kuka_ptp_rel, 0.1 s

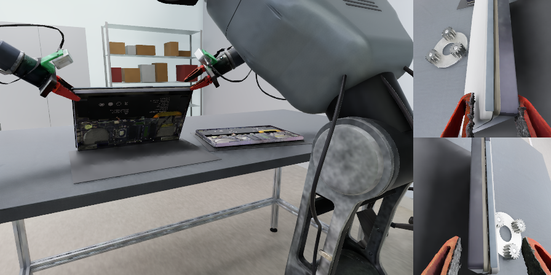R joints 17 150 -32 -73 -64 17, 305 51 221, 37 79 -49, 83 -4 56, 44. L joints -18 89 -73 -59 49 123, 324 398 194, 23 -81 -54, -92 1 -40, 26. Camera -509 451 254, 85 -48 -23, -49 -87 0

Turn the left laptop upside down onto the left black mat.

R: PTP_REL {A1 -0.26, A2 -0.22, A3 -0.46, A4 0.06, A5 0.60, A6 -0.47}
R: GRIP(54.0)
L: PTP_REL {A1 -0.03, A2 0.05, A3 -0.02, A4 0.02, A5 -0.02, A6 -0.05}
L: GRIP(7.2)
